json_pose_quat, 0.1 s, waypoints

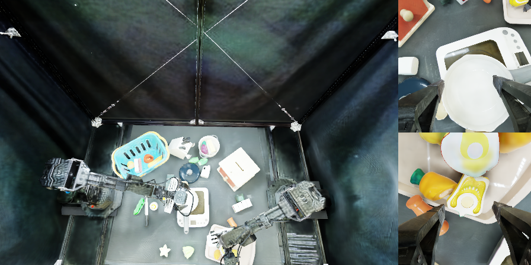R -161 -133 31, 8 -6 -100, -19 98 -7, 61. L -10 38 97, -2 -72 -69, -97 18 -15, 65. Camera -173 6 1137, 44 -2 -90, 1 -100 3
{"right": {"position": [-0.161, -0.133, 0.031], "rotation": [0.036, -0.097, 0.994, -0.033], "gripper": 0.061}, "left": {"position": [-0.010, 0.038, 0.097], "rotation": [0.250, 0.565, -0.727, 0.300], "gripper": 0.065}}

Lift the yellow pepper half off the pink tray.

{"right": {"position": [-0.158, -0.138, 0.023], "rotation": [0.038, -0.095, 0.994, -0.046], "gripper": 0.060}, "left": {"position": [-0.010, 0.039, 0.097]}}
